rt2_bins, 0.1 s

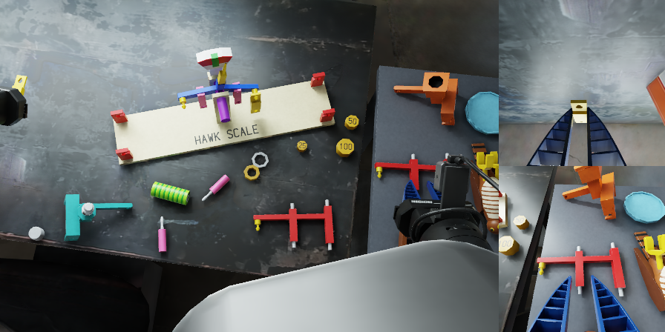R 266 -321 32, 67 -21 -71, -29 -96 1, 26. L 565 312 76, 47 -17 -87, 36 93 1, 17. Camera 126 7 869, 28 -7 -96, -23 -97 0

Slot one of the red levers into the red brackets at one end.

0 130 127 126 128 128 128 191 128 128 128 128 128 128 255
